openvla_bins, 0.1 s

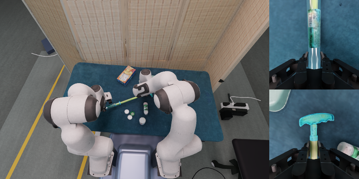R 81 45 1333, 1 52 85, 37 79 -49, 16. L -261 161 1255, 0 51 86, 37 80 -48, 27. Camera 1208, 0 -52 -86

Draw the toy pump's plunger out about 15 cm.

128 130 131 128 128 128 1 128 130 131 128 128 128 0
